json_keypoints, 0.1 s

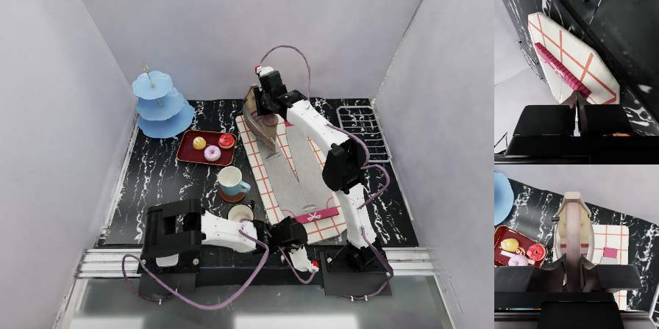R 542 -12 168, 75 25 -61, 31 -95 0, 26. L 119 -111 43, 34 -61 -71, -35 62 -70, 0. Camera -124 33 850, 51 2 -86, 0 -100 -3
{"right": {"points": [451.8, -41.9, 241.9, 534.5, 9.5, 168.2, 548.8, -33.9, 168.1]}, "left": {"points": [78.2, -37.8, 128.5, 116.0, -105.0, 36.1, 122.9, -117.5, 50.1]}}

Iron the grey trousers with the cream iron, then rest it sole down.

{"right": {"points": [450.2, -38.1, 217.0, 536.6, -1.5, 141.5, 542.4, -20.6, 141.5]}, "left": {"points": [77.9, -37.8, 127.4, 114.1, -104.0, 33.6, 121.2, -116.6, 47.4]}}
